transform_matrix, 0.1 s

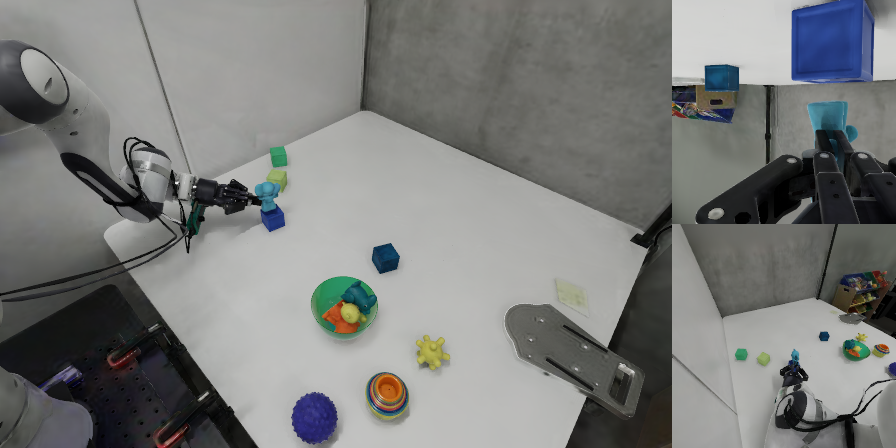R 602 288 104, 72 -64 -25, 67 75 1, 9. Camera 195 -399 750, 53 49 -69, 69 -72 2
matrix: -0.181 0.666 0.723 0.602 0.180 0.745 -0.642 0.288 -0.967 0.014 -0.255 0.104; gripper: 0.009

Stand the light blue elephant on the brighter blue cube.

matrix: -0.159 0.673 0.722 0.606 0.161 0.739 -0.654 0.286 -0.974 0.012 -0.226 0.108; gripper: 0.000
